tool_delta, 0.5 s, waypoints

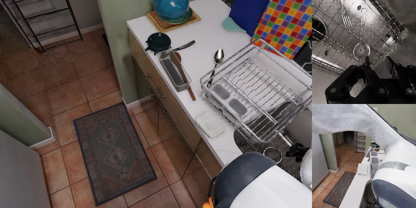R 534 768 239, -17 96 22, -89 -24 37, 40. Camera 999, 0 85 53, 100 0 0

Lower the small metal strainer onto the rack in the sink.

R507499503502503501499
